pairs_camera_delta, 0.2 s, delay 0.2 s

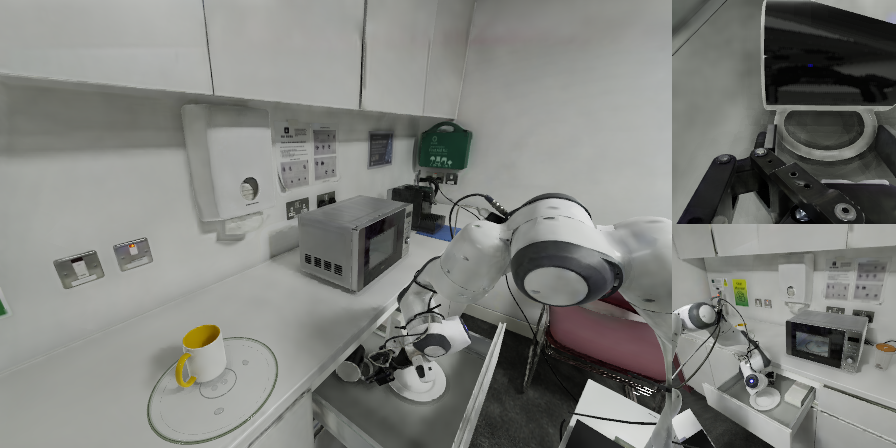R 106 473 875, -73 55 40, 26 -32 91, 76. Camera 548, 0 -95 -32

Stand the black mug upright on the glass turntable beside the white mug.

position x=+3 y=+18 z=-54 rotation rx=-0.3 ry=-13.3 rz=-3.8 grip=-40
